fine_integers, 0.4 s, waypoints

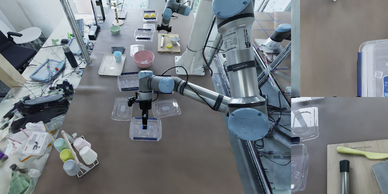R 247 -353 140, 2 -51 -86, -99 10 -8, 88. L 390 741 191, 0 61 -79, 0 -79 -61, 33. Camera 368 1123 1015, 3 -59 -81, -100 -4 0
24729,-35341,14049,18229,-20546,5855,8760,39048,74103,19148,-24886,45,61,3282

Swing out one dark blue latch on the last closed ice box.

24733,-35335,14058,18228,-20545,5857,8757,38850,74521,14648,-24840,52,84,3233
